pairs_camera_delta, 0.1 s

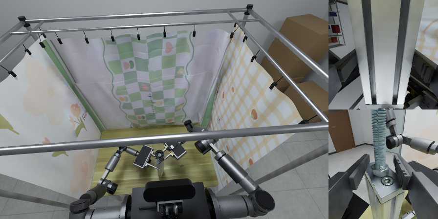R -37 329 974, -79 55 -27, -60 -61 51, 34. L -27 388 1052, 92 31 -26, 40 -72 57, 61. Camera 1294, -2 -62 -79

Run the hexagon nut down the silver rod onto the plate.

R: position x=+1 y=+1 z=+1 rotation rx=+0.5 ry=+0.8 rz=+1.1 grip=-24 | L: position x=-1 y=-1 z=+1 rotation rx=+0.0 ry=+0.0 rz=-0.3 grip=-41
